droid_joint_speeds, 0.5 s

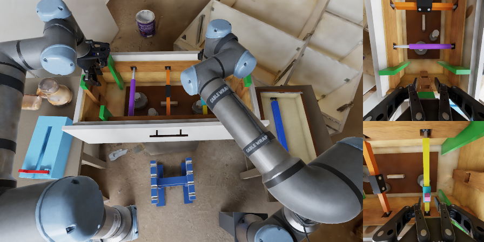R joints -57 -112 -74 -93 95 28, 573 -105 748, -17 -1 -98, 7 -100 0, 42. L joints -76 -100 -81 -89 90 100, 581 351 814, -1 0 -100, -100 -7 1, 52. Camera 148 6 1476, 37 -1 -93, 4 -100 2

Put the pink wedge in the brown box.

[0.00, 0.01, -0.08, 0.08, 0.01, 0.00, 0.98, 0.00, 0.00, 0.00, 0.00, 0.00, 0.00, 0.40]
